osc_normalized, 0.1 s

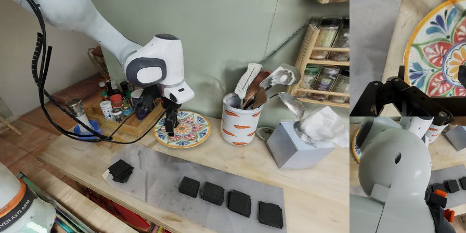R 474 -241 86, 2 6 -100, 94 35 4, 76. Camera 34 -536 524, 68 44 -58, 49 -87 -7

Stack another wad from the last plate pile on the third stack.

[0.119, 0.101, -0.026, 0.016, -0.001, 0.039, -0.71]
